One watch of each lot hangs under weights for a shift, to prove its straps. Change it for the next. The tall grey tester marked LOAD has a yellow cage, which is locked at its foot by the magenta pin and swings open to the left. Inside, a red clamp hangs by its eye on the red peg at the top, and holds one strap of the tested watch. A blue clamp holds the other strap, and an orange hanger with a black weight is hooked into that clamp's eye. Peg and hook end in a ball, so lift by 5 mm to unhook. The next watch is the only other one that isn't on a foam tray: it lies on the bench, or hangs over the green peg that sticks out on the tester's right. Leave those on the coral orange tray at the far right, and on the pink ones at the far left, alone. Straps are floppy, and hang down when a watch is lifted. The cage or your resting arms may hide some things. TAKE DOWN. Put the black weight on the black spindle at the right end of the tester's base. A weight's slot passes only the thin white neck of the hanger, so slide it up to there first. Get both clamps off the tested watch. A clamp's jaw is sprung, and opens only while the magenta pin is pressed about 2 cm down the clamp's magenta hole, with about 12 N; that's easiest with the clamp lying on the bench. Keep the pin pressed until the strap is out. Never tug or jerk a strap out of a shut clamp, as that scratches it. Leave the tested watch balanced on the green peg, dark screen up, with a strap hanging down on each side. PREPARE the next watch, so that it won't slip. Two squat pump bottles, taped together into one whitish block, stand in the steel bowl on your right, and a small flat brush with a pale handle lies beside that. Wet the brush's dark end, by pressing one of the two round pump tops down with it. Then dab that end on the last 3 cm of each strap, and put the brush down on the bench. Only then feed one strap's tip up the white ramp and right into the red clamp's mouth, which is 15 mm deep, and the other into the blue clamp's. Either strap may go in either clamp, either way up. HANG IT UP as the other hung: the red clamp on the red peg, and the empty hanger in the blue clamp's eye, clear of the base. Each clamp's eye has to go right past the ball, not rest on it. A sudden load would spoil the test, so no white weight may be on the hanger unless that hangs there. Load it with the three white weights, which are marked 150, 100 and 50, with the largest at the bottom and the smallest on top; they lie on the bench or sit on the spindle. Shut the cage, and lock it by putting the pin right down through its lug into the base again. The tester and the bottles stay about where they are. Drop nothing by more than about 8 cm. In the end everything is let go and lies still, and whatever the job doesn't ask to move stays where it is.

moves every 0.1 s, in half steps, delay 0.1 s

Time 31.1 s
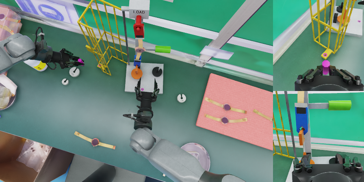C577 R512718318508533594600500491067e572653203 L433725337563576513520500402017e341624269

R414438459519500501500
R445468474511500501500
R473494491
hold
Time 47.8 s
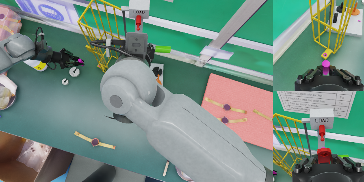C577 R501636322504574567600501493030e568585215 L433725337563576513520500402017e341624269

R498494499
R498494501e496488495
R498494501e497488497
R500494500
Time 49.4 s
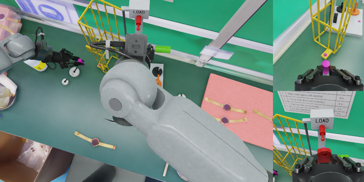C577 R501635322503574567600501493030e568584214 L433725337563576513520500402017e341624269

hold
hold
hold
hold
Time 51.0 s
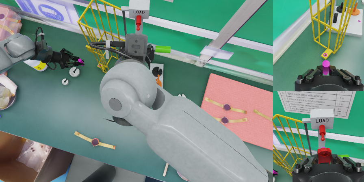C577 R501635322503574567600501493030e568584213 L433725337563576513520500402017e341624269

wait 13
R495508472504494501490
R487516444507486504490
R489520439507486504490
R491518442509486504490
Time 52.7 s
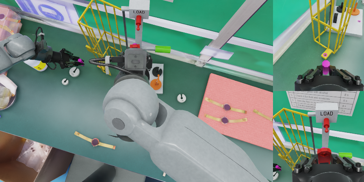C577 R499637315498572570600503500030e572587208 L433725337563576513520500402017e341624269

R483522438512482505490
R486520442510484506490
R473526455510484506490
R456528466512480505490
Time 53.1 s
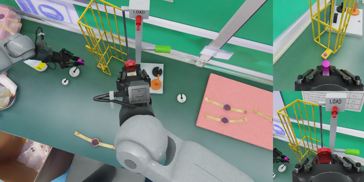C577 R495641305489567573599505511030e578593199 L433725337563576513520500402017e341624269

R456532468507482504490
R455532485507486504490
R445530503509484504490
R445532505505484503490
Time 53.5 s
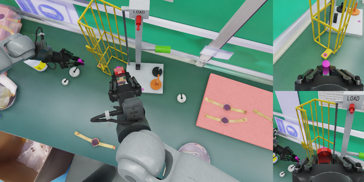C577 R484645301476558577596506526030e580599196 L433725337563576513520500402017e341624269

R443532505505484503490
R437530511509484504490
R442532509507486504490
R441534510505484503490
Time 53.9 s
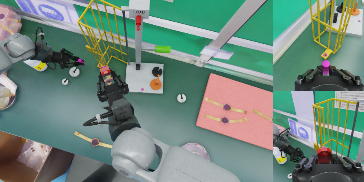C577 R472650303465553578593507537030e579602203 L433725337563576513520500402017e341624269

R438532515507484502490e483510544
R445530513507486502490
R442532509505484503490
R437532513507484504490
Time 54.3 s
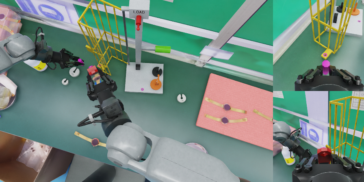C577 R460655306455547576588506548030e576605211 L433725337563576513520500402017e341624269

R444530513507486504490
R448542508505486503490
R449550510507488502490
R469560506502492501490
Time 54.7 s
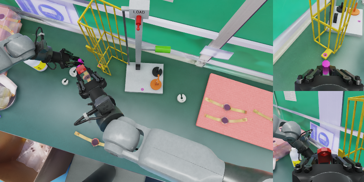C577 R450659308447541574583505556030e572608218 L433725337563576513520500402017e341624269

R483562498
R506556490
R515554479501500502490
R533540460503500503490
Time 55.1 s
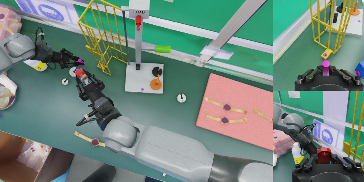C577 R446671308444539573580504559030e571614221 L433725337563576513520500402017e341624269

R545528444
R541516452501502502490
R541516454503502503490
R546522448504502505490
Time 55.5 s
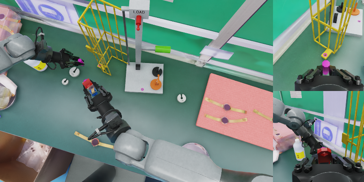C577 R452675300443537573580504560030e575617214 L433725337563576513520500402017e341624269

R541524454
R541530454501502502490
R542528449503502503490
R541534454499504504490
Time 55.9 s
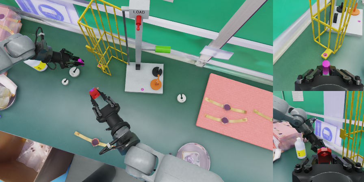C577 R460678290442532575580504560030e581620200 L433725337563576513520500402017e341624269

R538536457501502504490
R539542452503502503490
R538542458
R539546460499502502490e507516442
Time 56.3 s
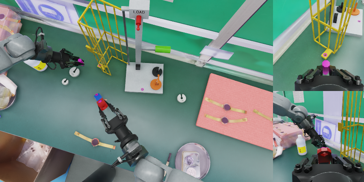C577 R467684281441529576580504560030e584622188 L433725337563576513520500402017e341624269

R538546458504502505490e505516443
R540552464
R534556464501502502490
R533554462505502503490
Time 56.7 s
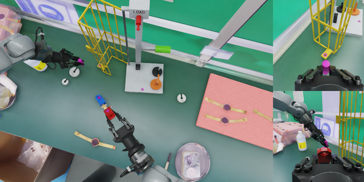C577 R472692273441525577580505560030e585625179 L433725337563576513520500402017e341624269

R530560465
R528560467499502502490
R526560468503500503490
R523564471
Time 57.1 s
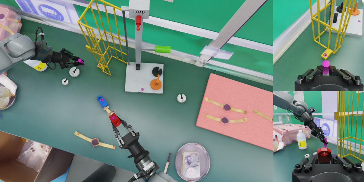C577 R478701267440520578580505560030e585628178 L433725337563576513520500402017e341624269

R517564472501500502490
R514560475e493538506
R514566475e494540500
R508536485501500502490
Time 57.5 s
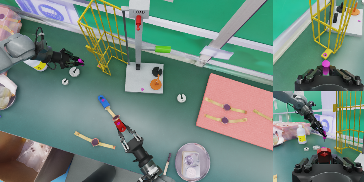C577 R482712263440519578580505560030e584633180 L433725337563576513520500402017e341624269

R504528491
R502532493
R504536491e496524493
R504528491e496522485
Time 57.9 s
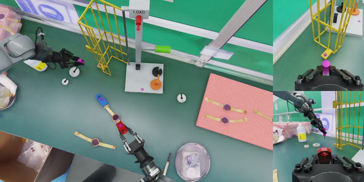C577 R483718261440517578580505560030e583637180 L433725337563576513520500402017e341624269

R504522493
R506520492
R503514495
R501512498
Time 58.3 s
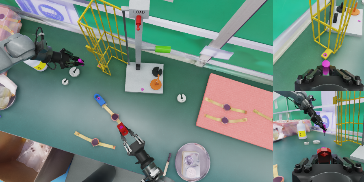C577 R483722260440518578580505560030e583639179 L433725337563576513520500402017e341624269

R501512498e498516484
R501512498e497516480
R505512495
R505508496
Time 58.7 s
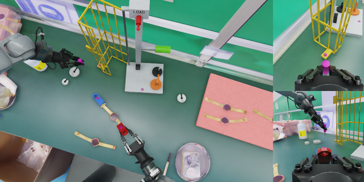C577 R483724260440517578579505560030e582642178 L433725337563576513520500402017e341624269

R504504499
R504502499
R504502499
R504502499
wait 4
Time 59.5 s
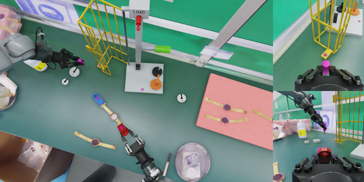C577 R484724259440518578580505560030e582642177 L433725337563576513520500402017e341624269

hold
R500506500500500500509
R500510500
R500512500499500498500
R496508499
R496508499e498510486
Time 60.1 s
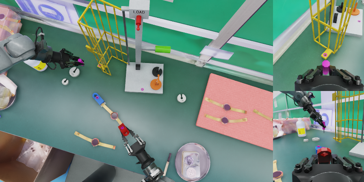C577 R484726259440519578580505560030e582643177 L433725337563576513520500402017e341624269

R496510499499500498500e497512482
R499512496
R501508496499500498500
R499508498
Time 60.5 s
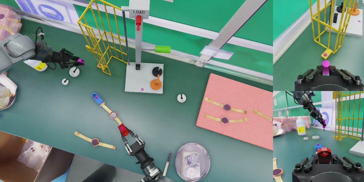C577 R484728259441519578580504560030e582644175 L433725337563576513520500402017e341624269

R499510498499500496500
R499512498
R498506499e498508486
R497506497e497508482
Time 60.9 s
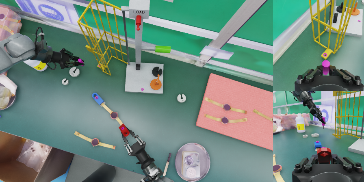C577 R484730259441521578580502560030e581645175 L433725337563576513520500402017e341624269

R502510493499500498500
R504512491
R502508493
R504508493498500499500
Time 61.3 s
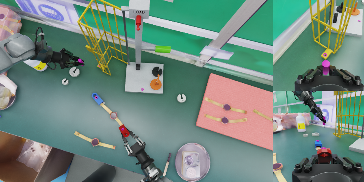C577 R485731258441522578580502560030e581646173 L433725337563576513520500402017e341624269

R506508492
R506508492
R504508491498500499500e499500482
R506510490e501500479
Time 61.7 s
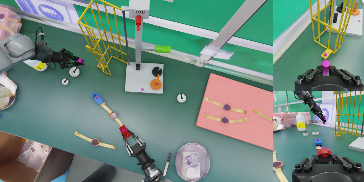C577 R485732257441522578580502560030e581645172 L433725337563576513520500402017e341624269

R506510490498500499500
R506510490
R504510493498500499500
R504510491
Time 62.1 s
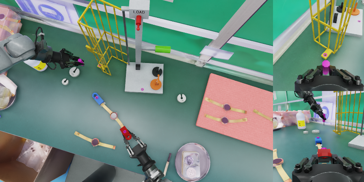C577 R486733256441524578580502560030e581646170 L433725337563576513520500402017e341624269

R506510490498500499500
R506512490
R506512490498500499500e500500484
R506512490e499502482
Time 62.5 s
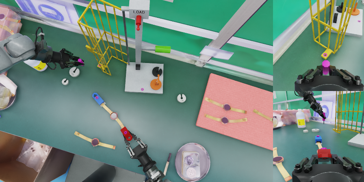C577 R487735255442525577580502560030e581645169 L433725337563576513520500402017e341624269

R506512490496500499500
R504514491
R502510493
R502510493498500499500
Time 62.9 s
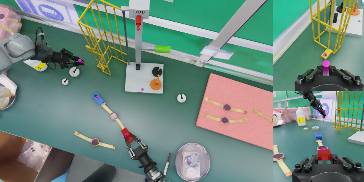C577 R488736254442526577580502560030e581646167 L433725337563576513520500402017e341624269

R502512493
R504514493497500497500
R502512491e498504486
R502510491e496506486
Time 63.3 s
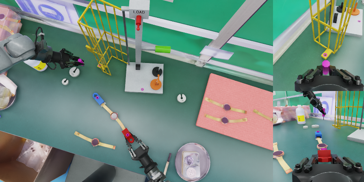C577 R489738253442528577580502560030e581646167 L433725337563576513520500402017e341624269

R502512491
R502514493
R501510496498500499500
R499510496
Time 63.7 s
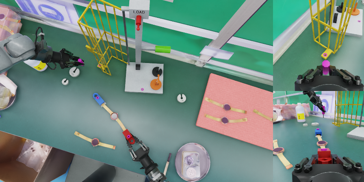C577 R490740252443529577580501560030e581646165 L433725337563576513520500402017e341624269

R499510496
R501510496498500499500
R501510496
R498510494e497506488
